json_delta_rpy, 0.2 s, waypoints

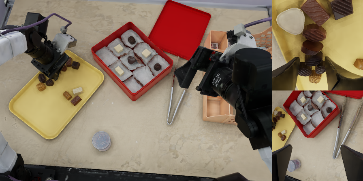R 282 -177 263, 76 34 -56, 8 -90 -43, 87. L 371 289 23, 17 -12 -98, -58 -81 0, 48. Camera -3 -43 808, 38 2 -92, 7 -100 1

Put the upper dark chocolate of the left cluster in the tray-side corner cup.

{"right": {"position": {"x": 0.1, "y": -0.1, "z": 0.2}}, "left": {"grip": 0.05}}
